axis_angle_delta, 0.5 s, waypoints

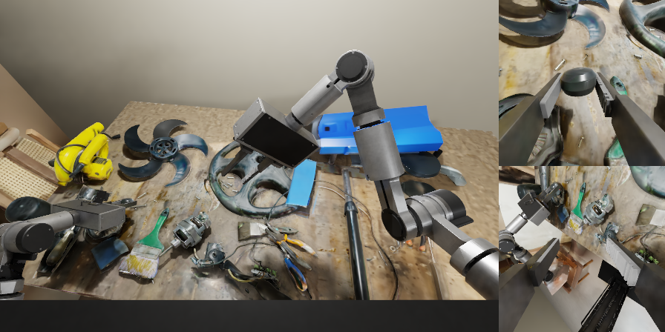R 485 33 314, -10 64 -76, 12 -75 -65, 51. L 556 390 93, 69 -26 -68, -25 -96 12, 34. Base. Camera 144 1 731, 66 0 -75, 0 -100 -1

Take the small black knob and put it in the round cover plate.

right rotation: 0.37 -0.85 0.38 0.1; gripper: 5.2
left position: -4.2 10.6 -2.9; rotation: 0.45 0.09 0.89 14.2; gripper: 0.0
base: 0.0 0.0 0.1
